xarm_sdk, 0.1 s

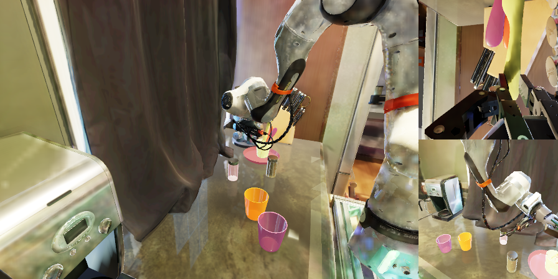R 390 -471 203, -35 -85 -40, 93 -38 -2, 21. Camera 235 544 502, 40 -83 -38, -90 -43 -1
arm.set_servo_cartesian([390.2, -471.0, 203.0, -177.7, 66.5, 69.9])
arm.set_gripper_position(201)

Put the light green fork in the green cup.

arm.set_servo_cartesian([399.5, -471.6, 169.8, -179.3, 66.2, 68.7])
arm.set_gripper_position(3)
